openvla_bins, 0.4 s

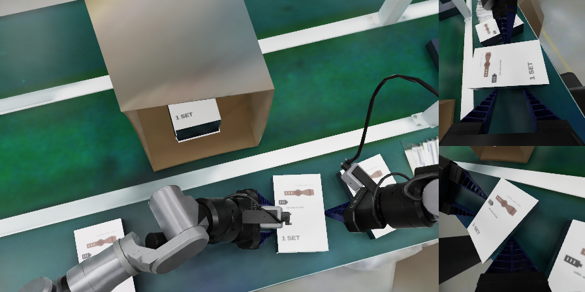R 246 152 928, -64 15 75, 60 -51 62, 0. L 116 165 924, 71 10 70, 2 99 -17, 59. Camera 984, 0 -30 -95

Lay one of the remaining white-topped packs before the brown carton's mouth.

96 119 132 141 123 115 0 97 123 131 129 124 119 148
